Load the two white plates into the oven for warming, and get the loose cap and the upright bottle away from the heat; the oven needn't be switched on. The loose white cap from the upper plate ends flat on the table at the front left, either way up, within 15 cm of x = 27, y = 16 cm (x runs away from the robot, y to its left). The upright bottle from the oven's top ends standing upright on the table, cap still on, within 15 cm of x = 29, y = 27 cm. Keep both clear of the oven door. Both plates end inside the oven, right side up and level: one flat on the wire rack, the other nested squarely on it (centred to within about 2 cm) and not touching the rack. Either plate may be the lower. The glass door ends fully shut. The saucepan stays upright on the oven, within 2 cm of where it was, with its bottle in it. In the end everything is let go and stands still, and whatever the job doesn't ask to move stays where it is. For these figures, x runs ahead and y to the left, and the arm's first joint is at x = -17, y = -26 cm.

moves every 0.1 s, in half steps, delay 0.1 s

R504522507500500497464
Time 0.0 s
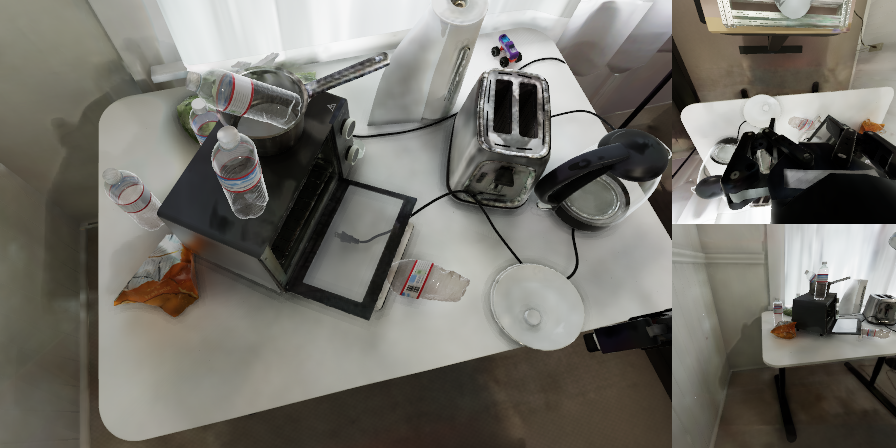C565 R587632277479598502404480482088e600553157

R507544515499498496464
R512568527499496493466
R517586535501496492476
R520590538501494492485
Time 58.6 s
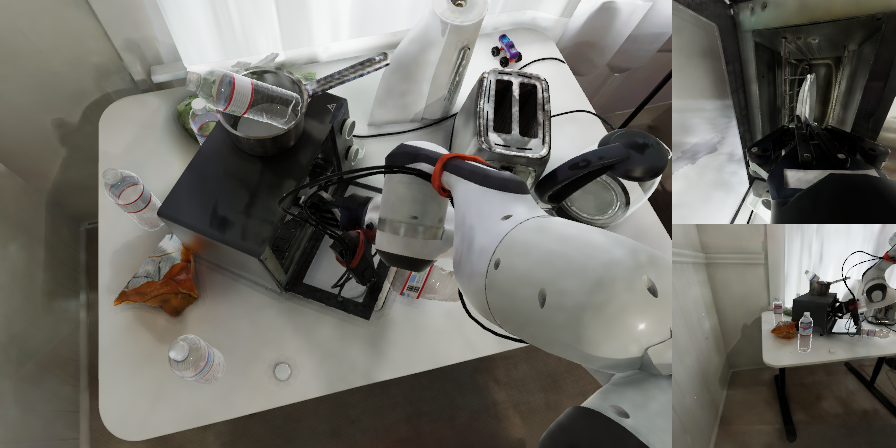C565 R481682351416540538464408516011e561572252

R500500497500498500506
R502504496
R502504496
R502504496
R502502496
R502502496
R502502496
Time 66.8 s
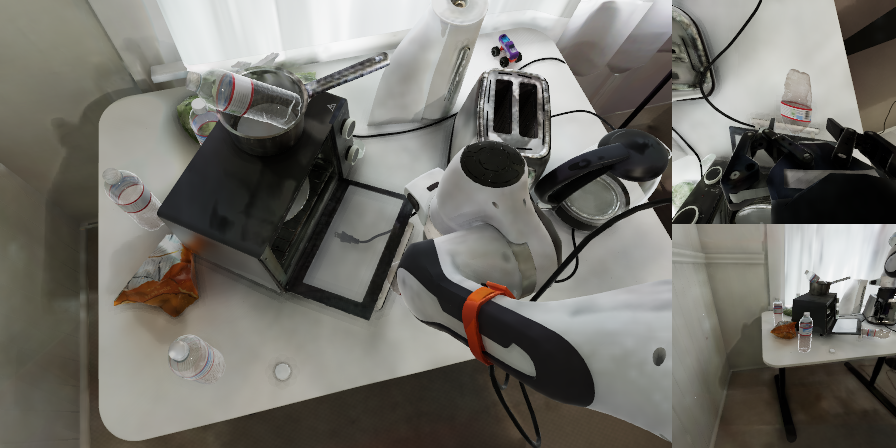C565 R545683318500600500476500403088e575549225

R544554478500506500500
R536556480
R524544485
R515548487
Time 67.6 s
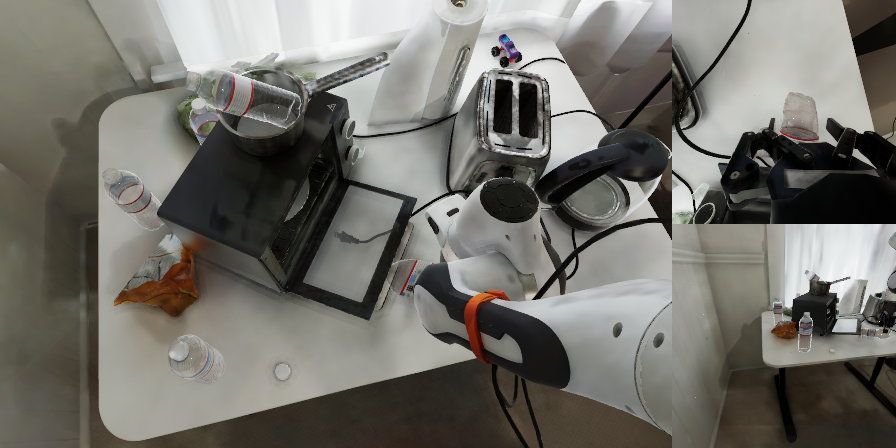C565 R554698315501600500472500404088e573553232

R498530494
R496524493
R495522494
R495520494
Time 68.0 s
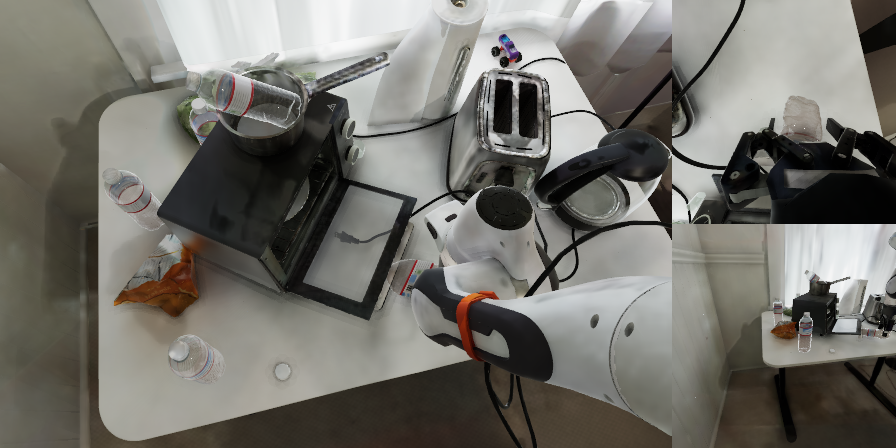C565 R554703315501600500471501404088e571555234

R493520495
R493518495
R493512495
R495506497
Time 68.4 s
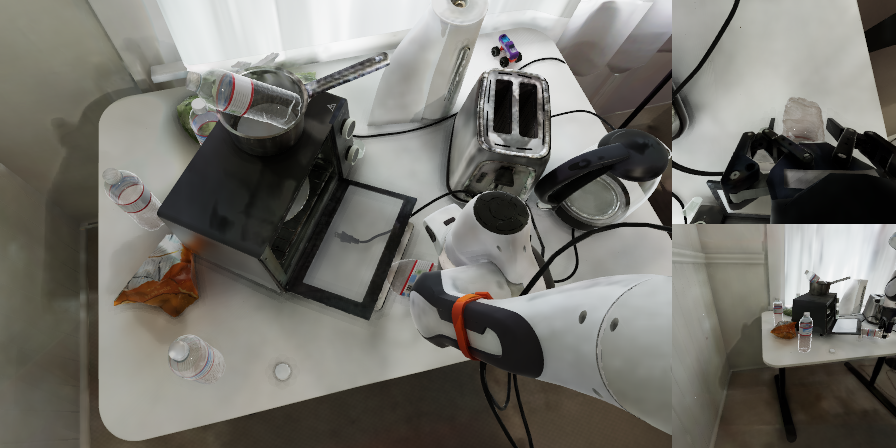C565 R554706314501600500471501404088e570556236

R495502497
R495500497
R495500497498498501460
R496500498500498500460
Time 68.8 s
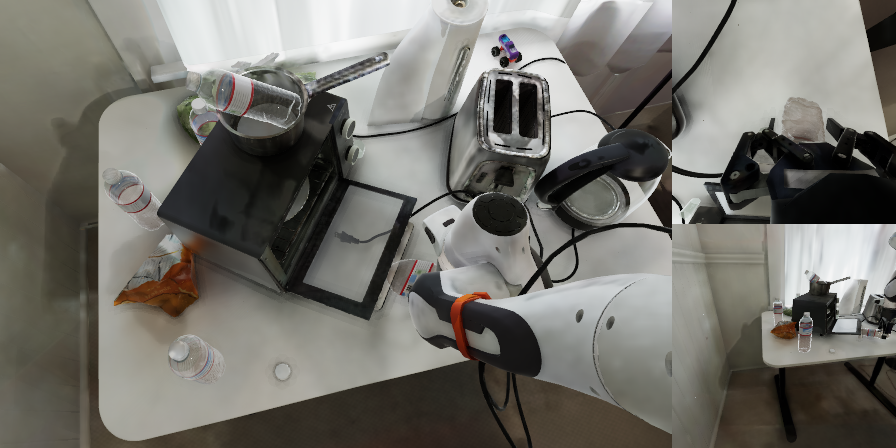C565 R554706314501600500472500404087e570556236

R499500498500500500460
R500498500500500500460
R500498500500500500460
R502500499500500500460
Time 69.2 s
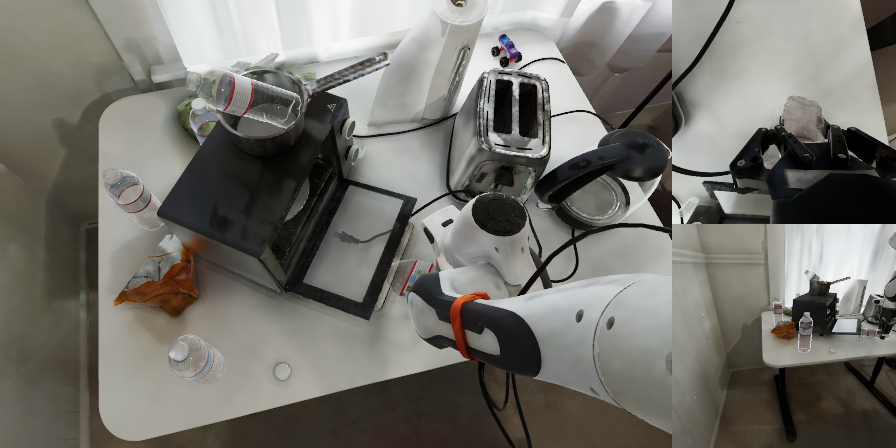C565 R553706314500600500472500404061e570556236

R502500499500500500460
R502500499500500500460
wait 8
R502500499500494500490
R504500502500486500490
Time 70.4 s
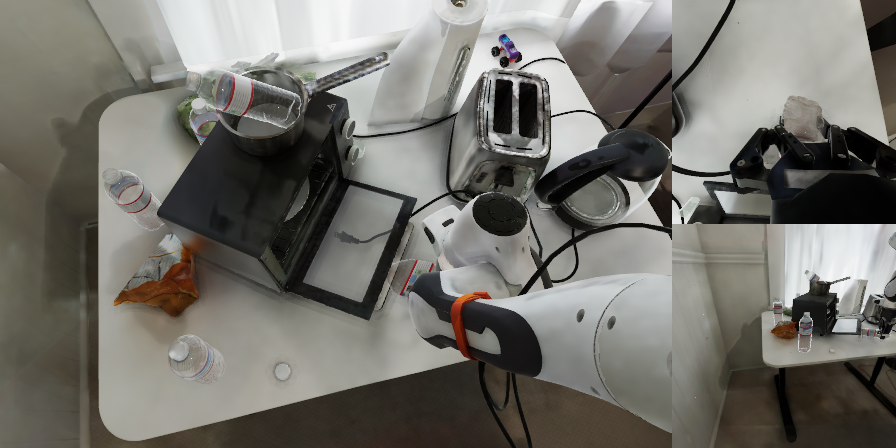C565 R554706314500600500472500404061e570556236

R507500505500476500490
R509498508500468500490
R512498511500462500490
R512498514499460498490
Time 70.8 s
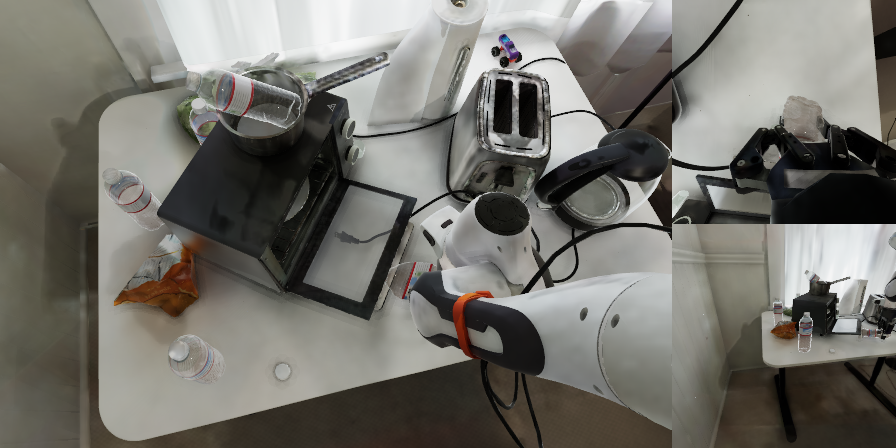C565 R554706314500600500484500401061e571556237

R511498517500458497490
R510498518500458497490
R504498520500458497490
R503500521500458497490
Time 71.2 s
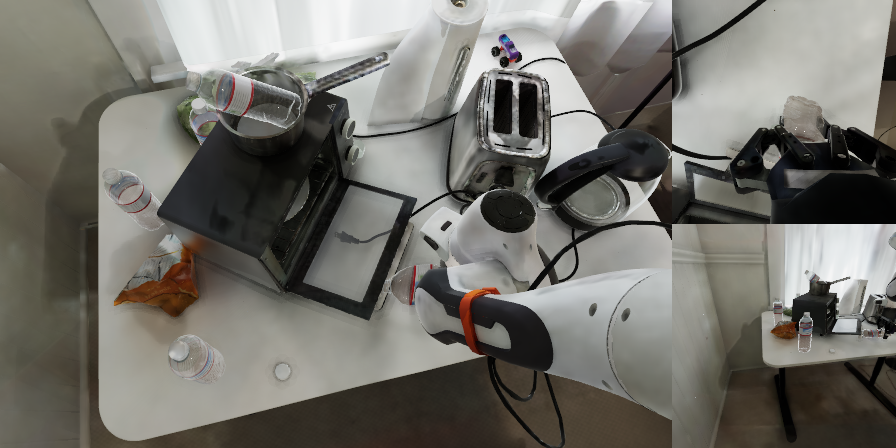C565 R556706315499600500504500400061e573556237

R499500524500456497490
R497502524500456497490
R497504524499456496490
R497506524500458494490
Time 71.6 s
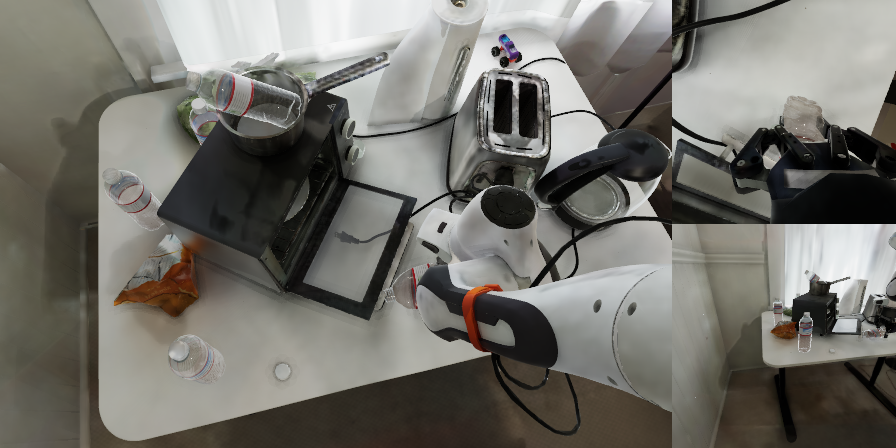C565 R555705317499600501525501403061e574556238

R497506524501458492490
R495508522502460490490
R494508521502464490490
R494508521502470490490
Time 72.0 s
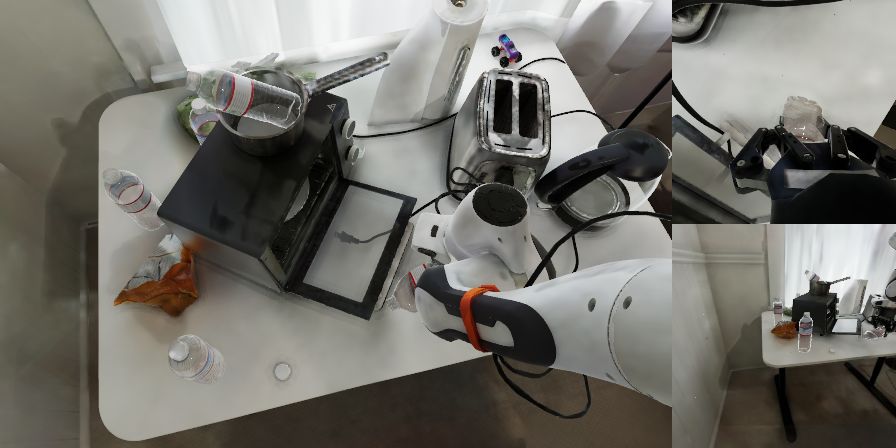C565 R555706319502600502545501411061e574557239

R496508517502480493490
R499508514500488494490
R501510510500494494490
R501510510
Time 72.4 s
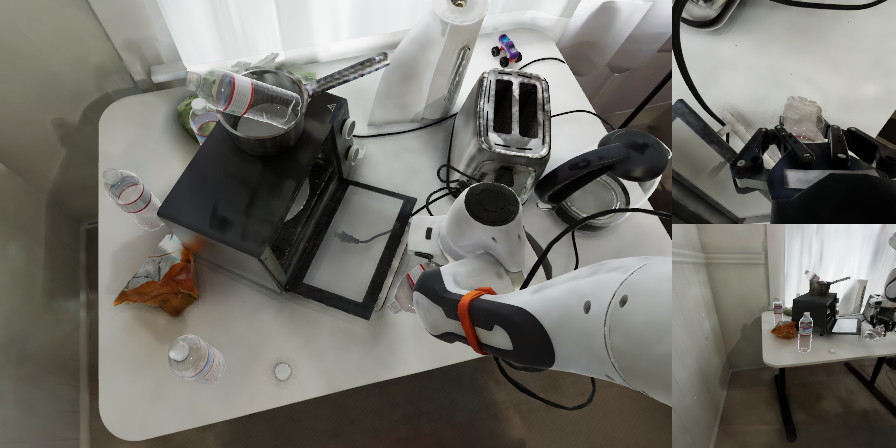C565 R554706320503600503553501415061e573557240

R501510510
R501510510
R501510507
R502510506
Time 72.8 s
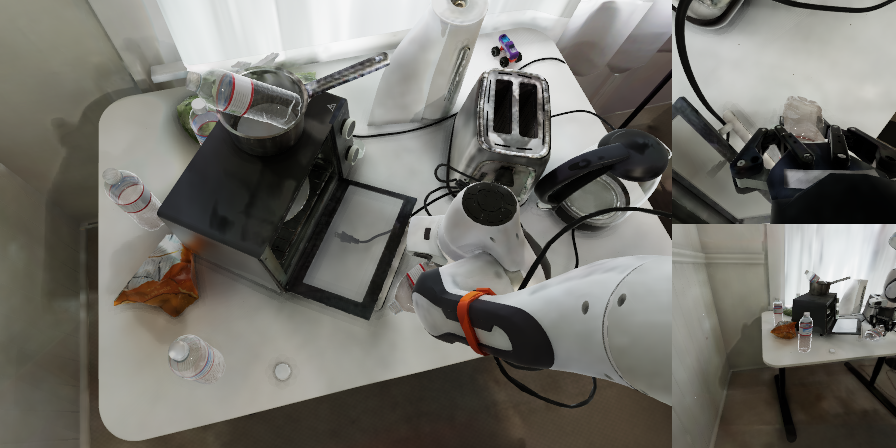C565 R554706321504600504555501416061e573558240

R503508503
R501504502
R502506499
R502504499
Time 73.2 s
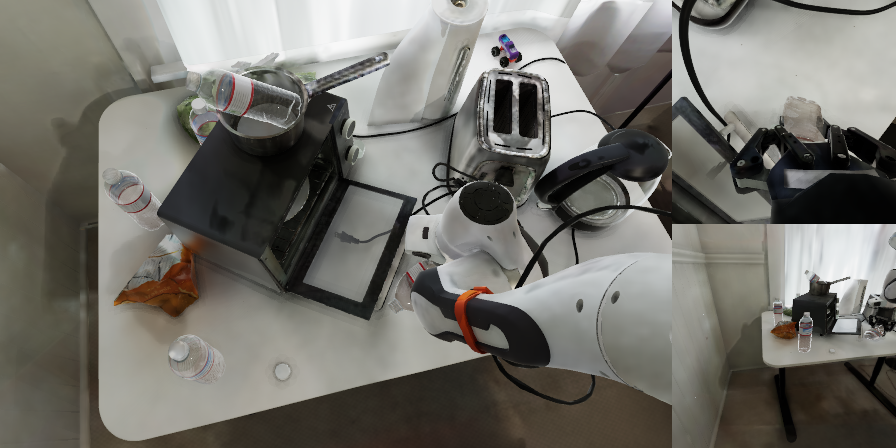C565 R554706322505600504556501417061e573558240

R502504499
R503504497499504498528
R503504497499504498528
R503504497499504498528
R502504496499504498527
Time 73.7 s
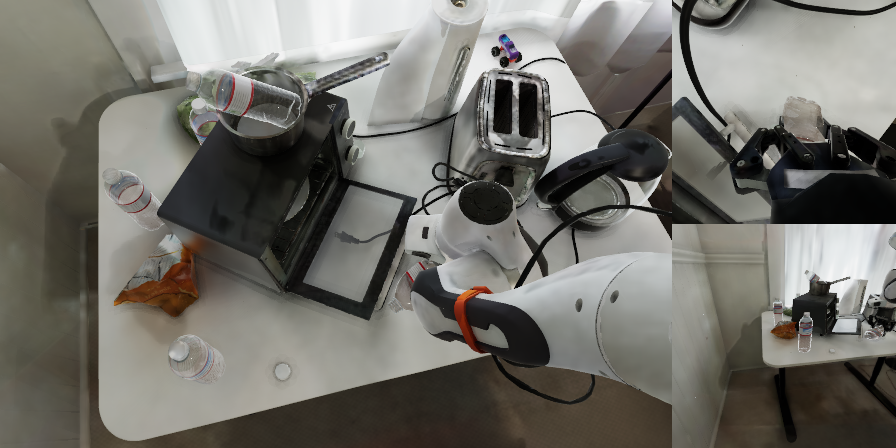C565 R554706322505600504555500417065e572558241

R502500499500504500519
R498492501501502502510
R500488503
R498488501
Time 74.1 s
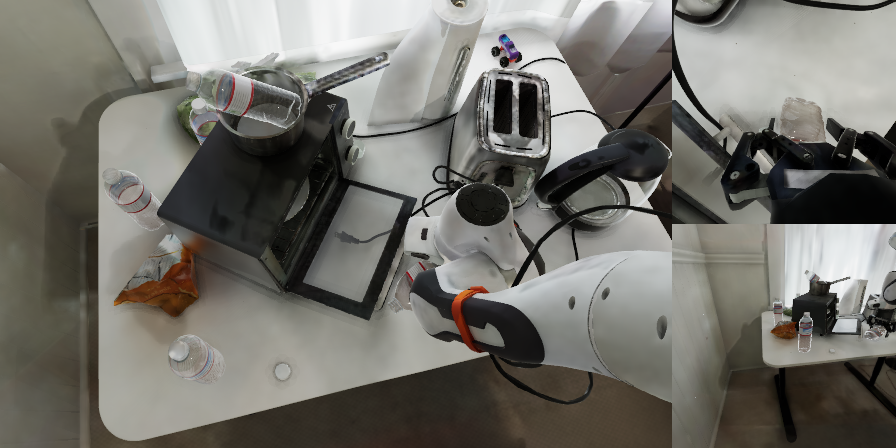C565 R554708322506600503554499416089e572559242

R499490498
R500492497
R500492494
R500494494
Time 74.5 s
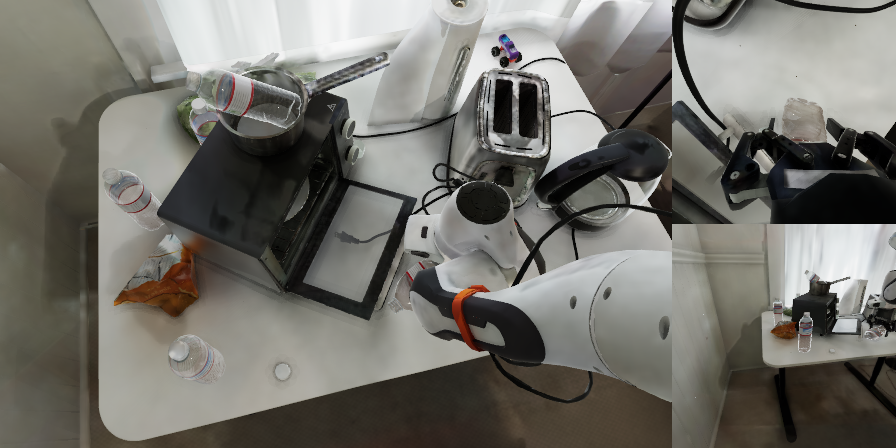C565 R554707322505600504554500416089e572559242

R502496493
R501500492
R501474492
R500446494
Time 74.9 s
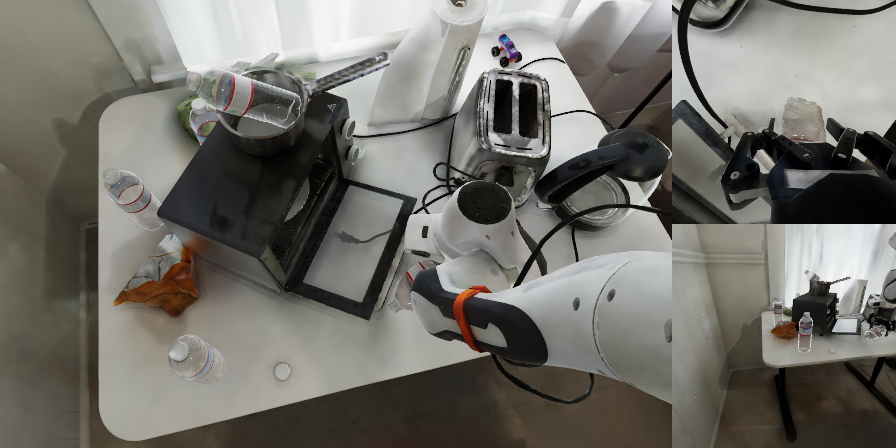C565 R554706322505600504554501416089e572558240

R500414494498502501500
R501390492496504501500
R496398483490516506460
R489414475485530513460
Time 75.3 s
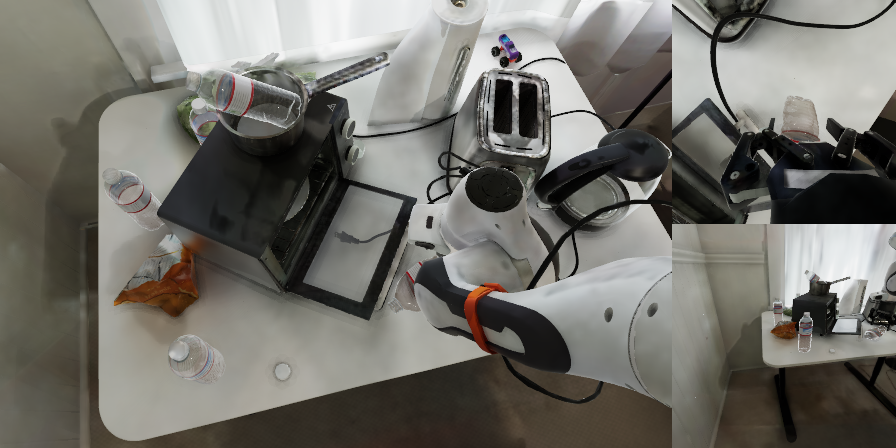C565 R554696323505600504553501415087e575554235

R482448473480538517460
R480474473477544519460
R478492477476546521460
R474502482476546521460
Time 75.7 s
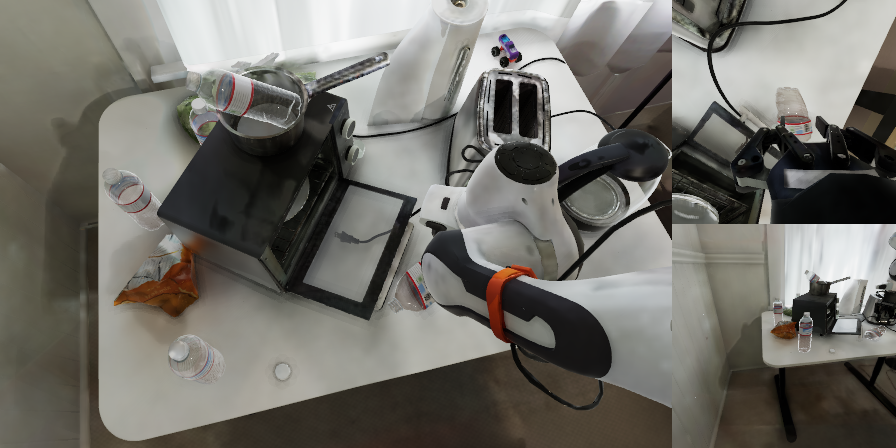C565 R553687318496600496536498407053e578550228

R474502485476546521460
R471502488476546521462
R472504489474546519471
R471504491474546519481
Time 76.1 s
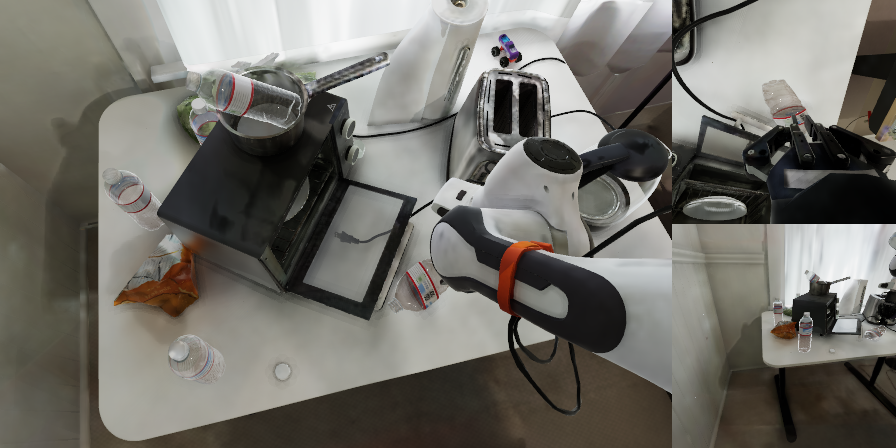C565 R550687314483598488513490401015e579550229

R471506491476546521490
R469508492476546521500
R471508491474546522500
R472508489474546522500
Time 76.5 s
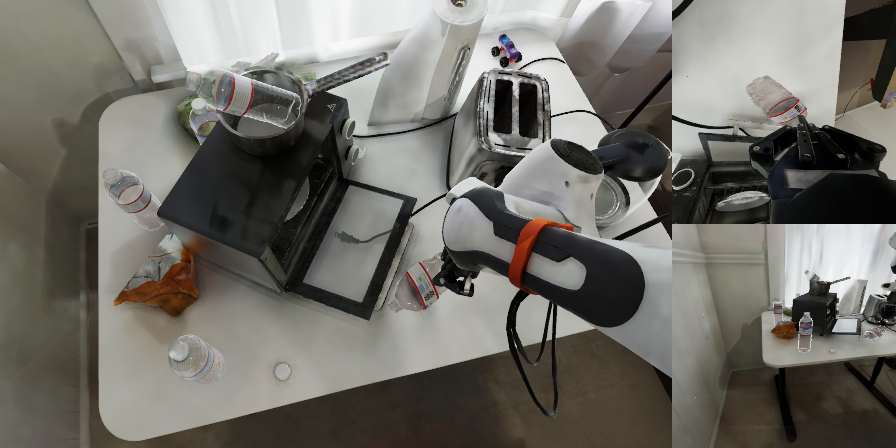C565 R547686311469594483491479403000e580551229

R474508488474546522500
R474508485476546521500
R473508484476546521500
R472506482476546521500
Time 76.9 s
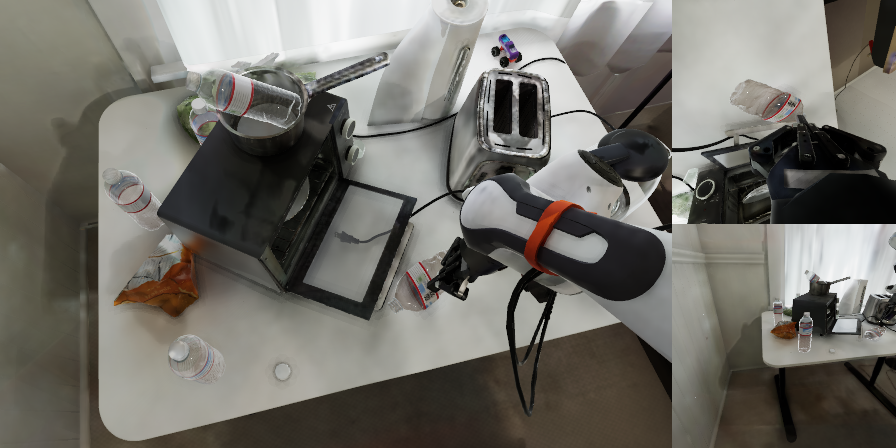C565 R544687309455588482471467410000e581551230

R473504481474546522500
R474502482474546522500
R476502481474548522500
R476500481477548522500
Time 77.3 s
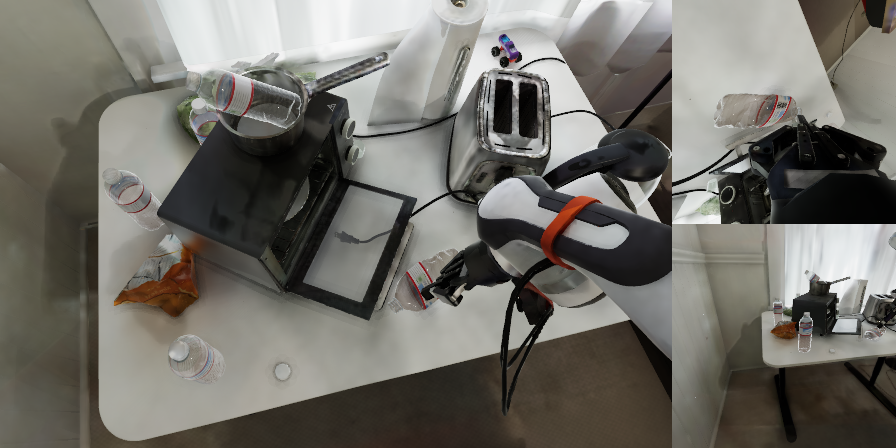C565 R541687306442580485455453424000e582551231

R476498481477546522500
R475496479477546522500
R476492481477546522500
R475490479477546522500
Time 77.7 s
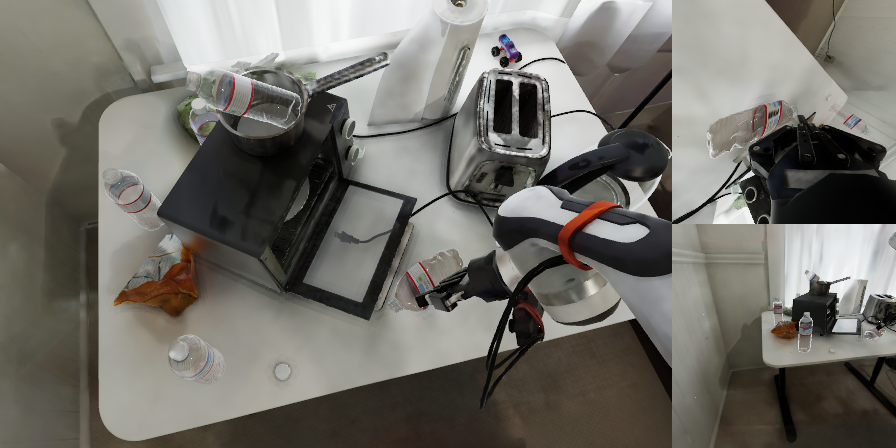C565 R538689303431572492444441442000e583551230

R476490481477546522500
R478488480478546524500
R478488480478548524500
R478488480478548524500
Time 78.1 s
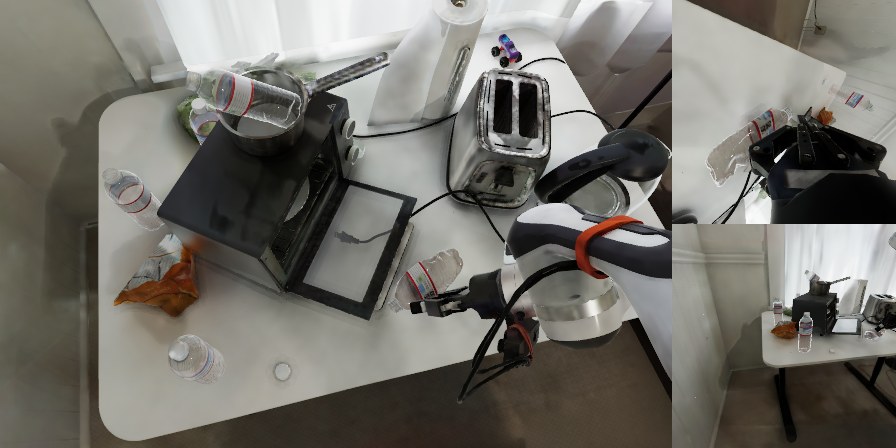C565 R535689300424564503439429464000e583550229

R479488481478548524500
R479488481478546524500
R480488483478546524500
R480488483478546524500
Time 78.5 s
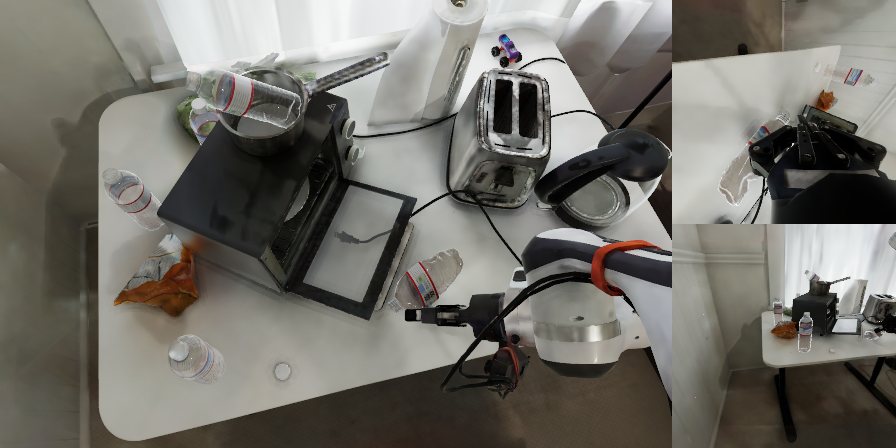C565 R532689297419557516441420487000e583550227

R479490484478546524500
R477492485478546524500
R469508492481540521500
R465524499484534519500
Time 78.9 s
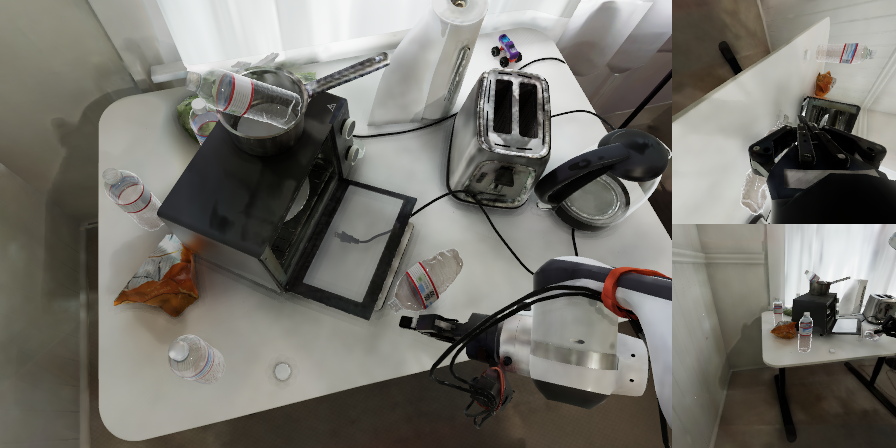C565 R530690294419551530449414509000e583549226

R460542508489520512500
R458560515494510508500
R456562522
R454558529
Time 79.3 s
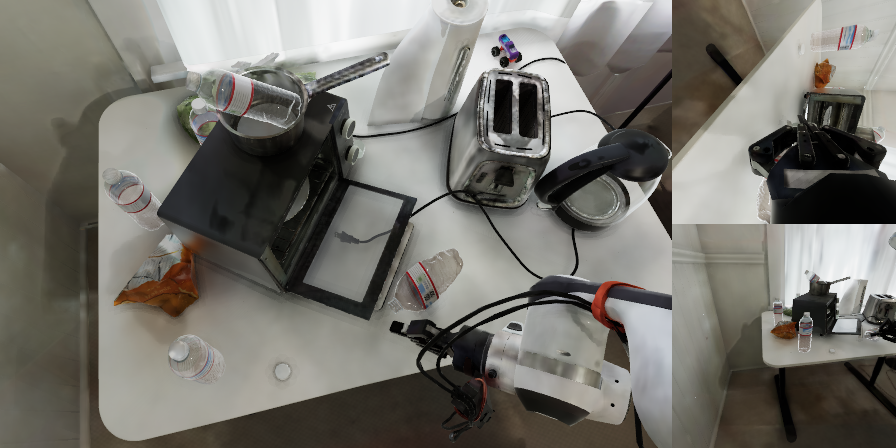C565 R526693293420548536456412520000e581551229

R452546533
R450534534
R452526533
R455520530
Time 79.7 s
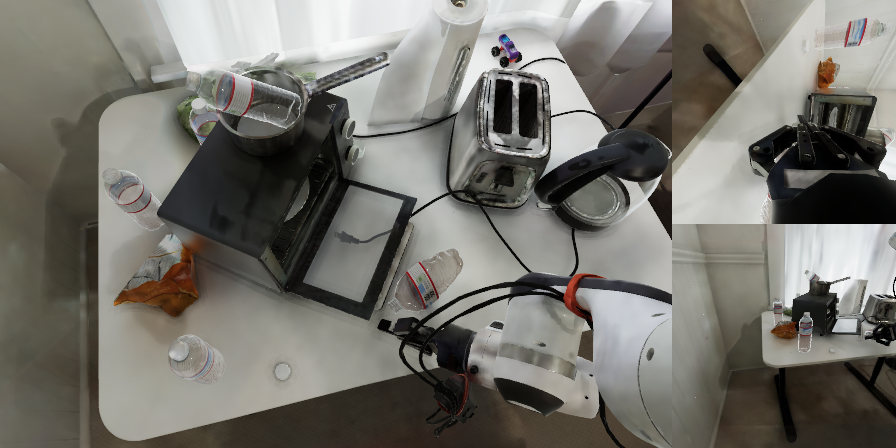C565 R521698295420548536457412521000e578554236

R462520527
R471518522
R476520521
R477520519
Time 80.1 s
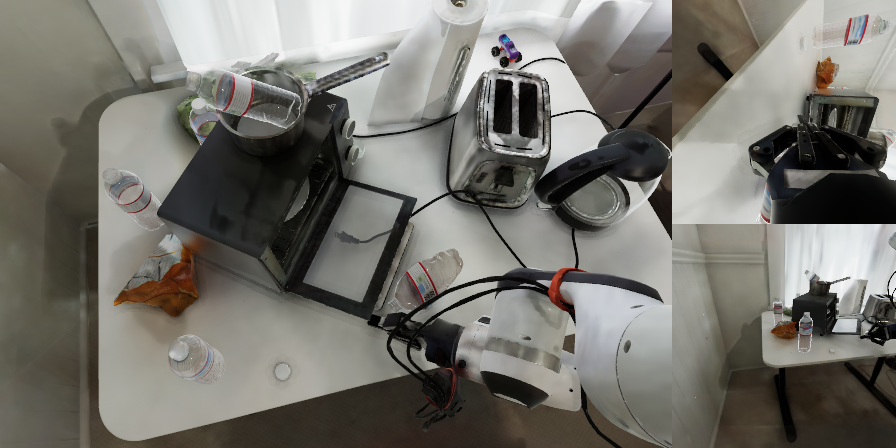C565 R517699297419546536458411521000e577556238

R474520519
R473520520
R476520518
R480518517
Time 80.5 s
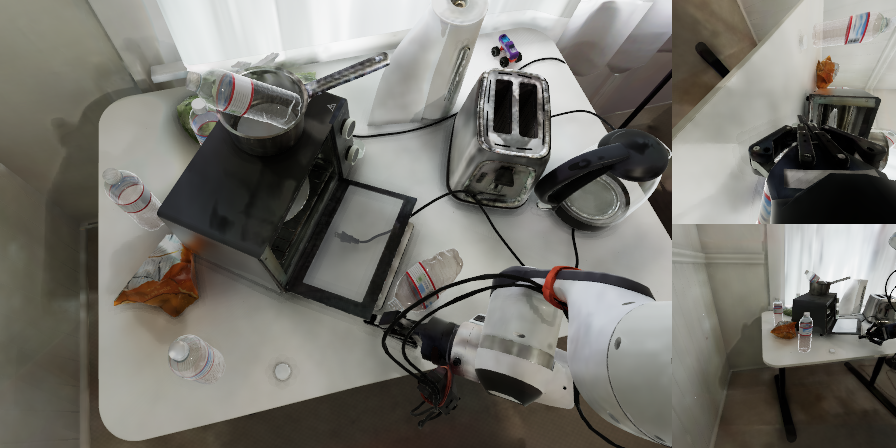C565 R515699298419546537459411521000e576557239

R482516516
R486514514
R486514514
R488512513
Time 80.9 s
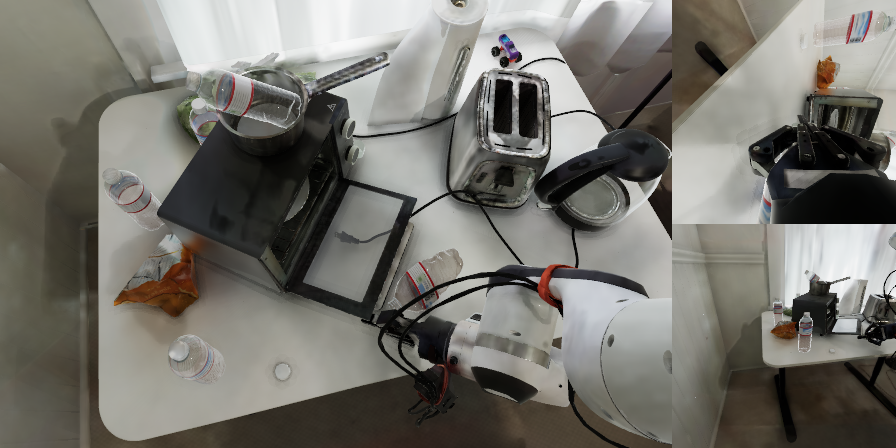C565 R514700299419546537458411520000e575557240

R491510508
R495508504
R501504502
R504502499
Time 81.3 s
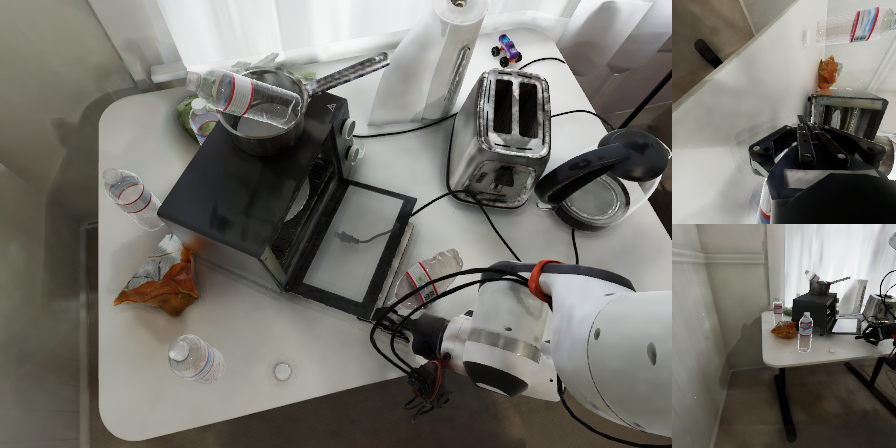C565 R512701300419547536457412520000e574559241

R506500498
R506498498
R504498499
R503498497
R503498497
R503498497
R503498497
R503498497
R503498497
R503496497
R503496500
R503496500
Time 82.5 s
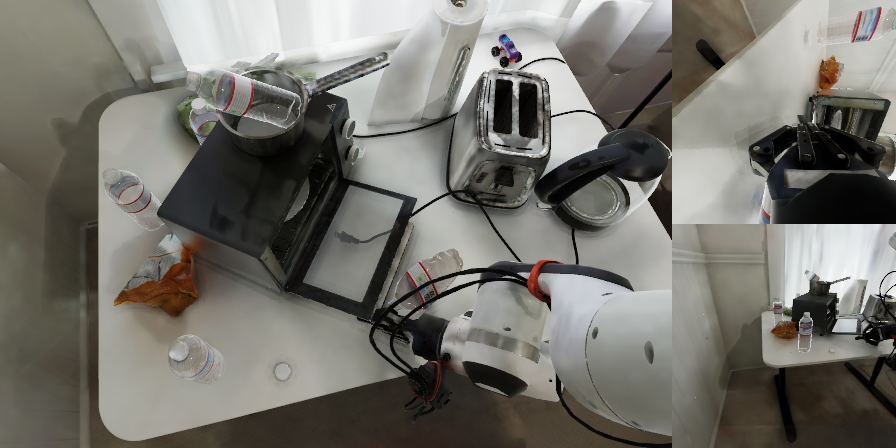C565 R513702300420547536457412520000e574559242

R503496500
R503496500
R501496502
R500496500
R500496500
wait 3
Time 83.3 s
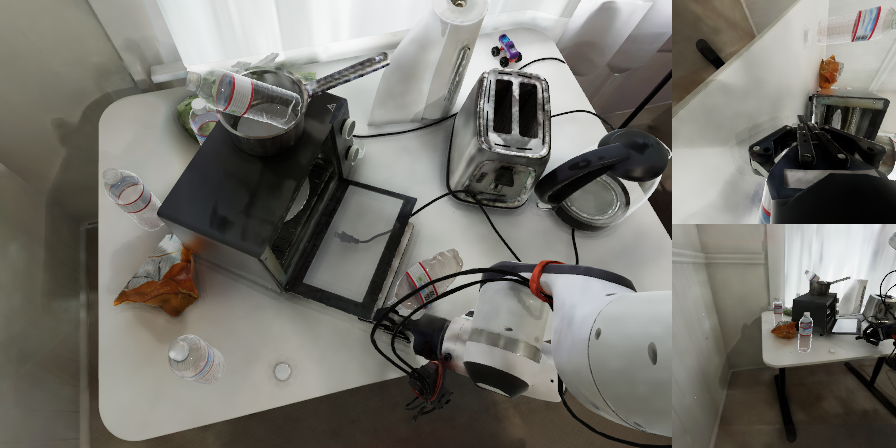C565 R513701300420547536457412520000e575558241

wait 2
R497486500
R496474501
R494462502
R491454502
R484438506
R477424507
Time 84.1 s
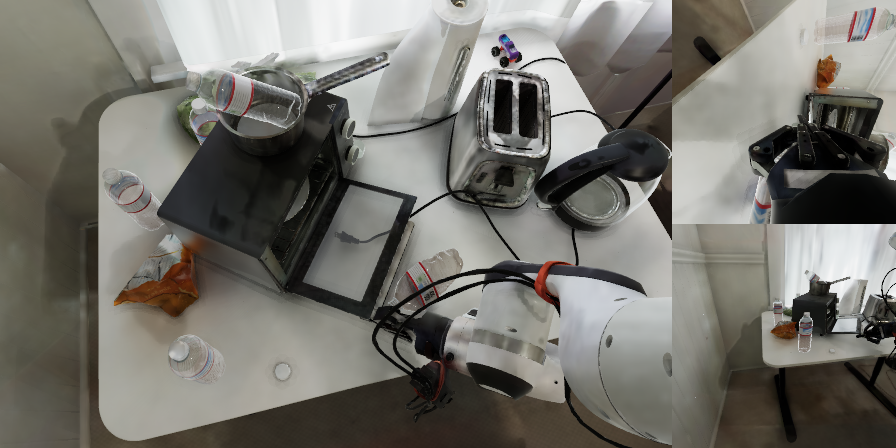C565 R513698301420547537457412519000e575556238

R461408510
R451398513
R439396518
R430398520
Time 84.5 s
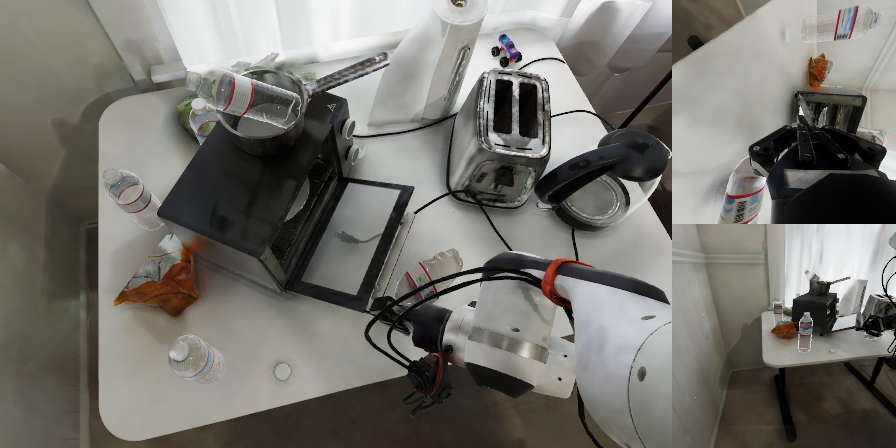C565 R510688303420547538457412519000e576552230

R421408525
R415416530
R408430534
R400440537
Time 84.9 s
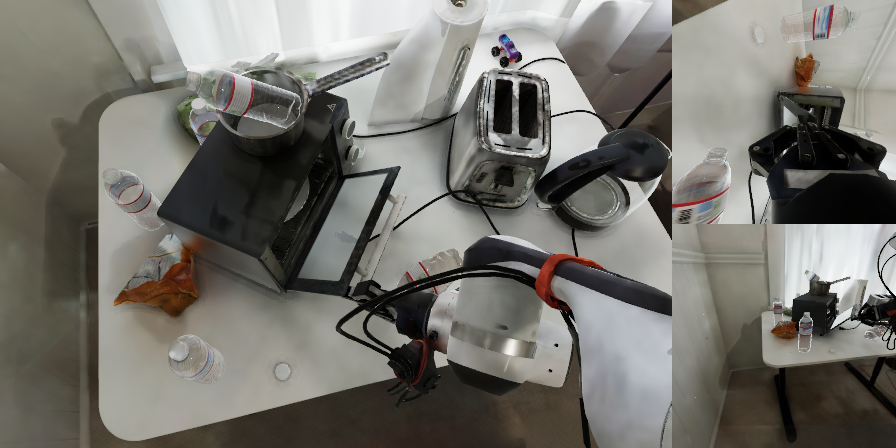C565 R502675306420547538457411518000e576548222

R422460529
R421472530
R424482531
R431490530
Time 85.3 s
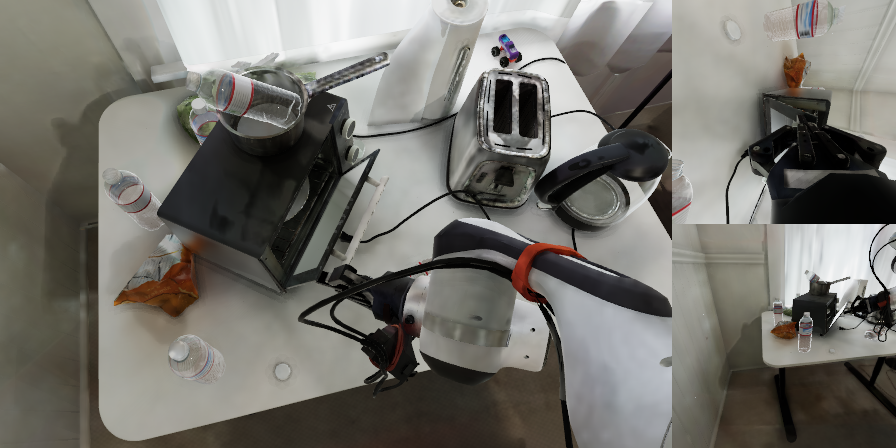C565 R493668310420546538457411517000e574548221

R437498527494500500500
R441504526494500500500
R444508524494500500500
R444510524493500498500
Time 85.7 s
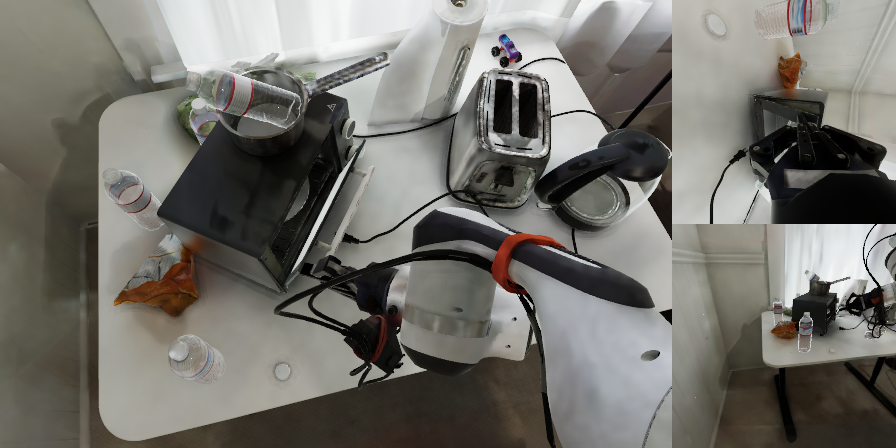C565 R487666312419546537457411517000e573549222

R454512520492502499500
R456512519492502499500
R457514518494502500500
R457514518494502500500
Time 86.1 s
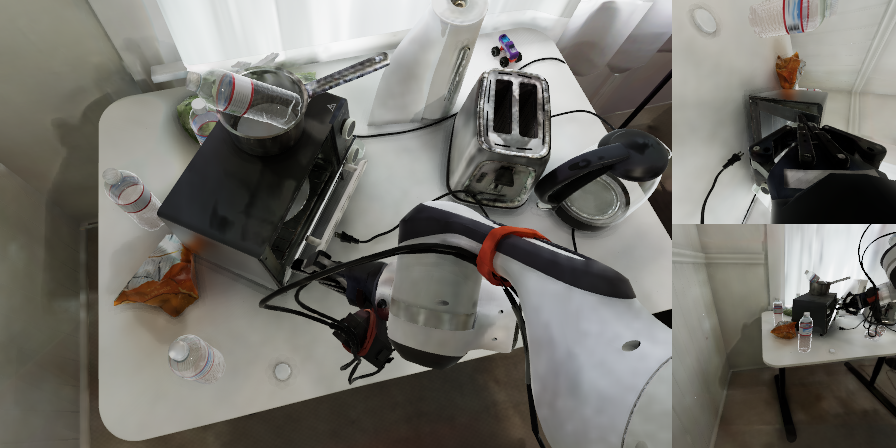C565 R484665314419546537457411517000e571550224

R457514518494502500500
R457516518494502500500
R456516519493502498500
R460516515493502498500
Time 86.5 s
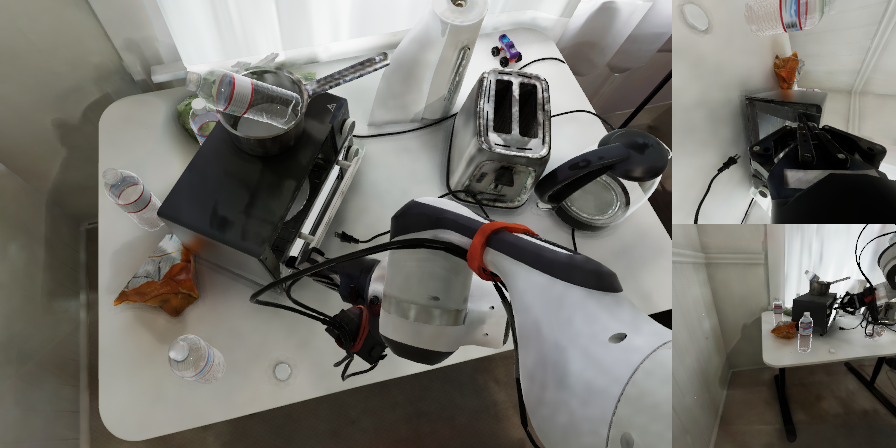C565 R481665315419546537457411517000e570550225

R466516513493502498500
R471516509494502500500
R474514509494502500500
R475514508494502500500
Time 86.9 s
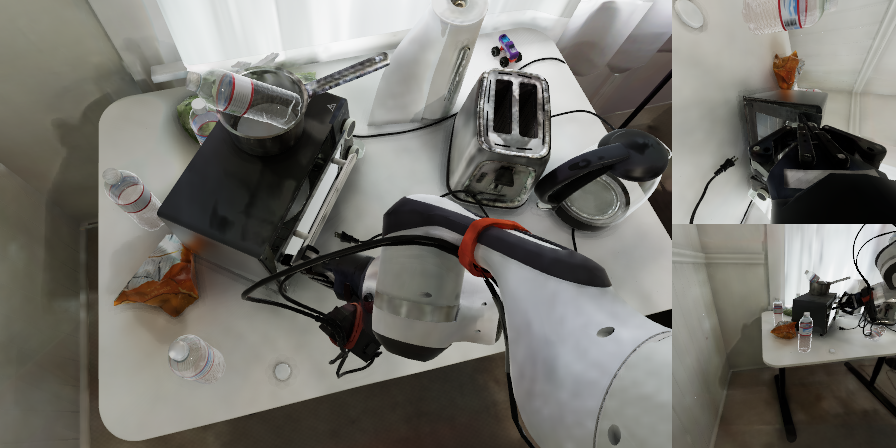C565 R479666316419546537457411517000e569551226

R475514508494502500500
R480514507
R484510506
R493506504
